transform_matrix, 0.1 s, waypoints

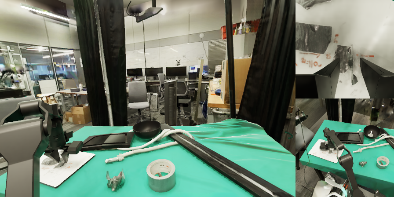R 270 400 19, 9 12 -99, 48 -87 -6, 29. Camera 5 -205 397, 85 48 -21, 48 -88 -5
matrix: 0.871 0.483 0.087 0.270 0.472 -0.874 0.118 0.400 0.133 -0.061 -0.989 0.019; gripper: 0.029

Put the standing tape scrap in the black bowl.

matrix: 0.873 0.479 0.091 0.270 0.468 -0.876 0.115 0.400 0.135 -0.058 -0.989 0.018; gripper: 0.009
